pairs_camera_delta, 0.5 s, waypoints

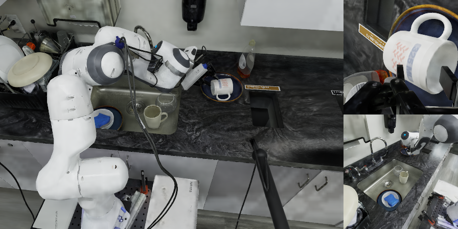R 202 -166 1203, 76 33 55, -63 55 55, 47. Camera 944, 0 -63 -78

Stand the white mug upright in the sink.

position x=+27 y=+4 z=+24 rotation rx=+0.4 ry=-0.3 rz=-0.2 grip=-1
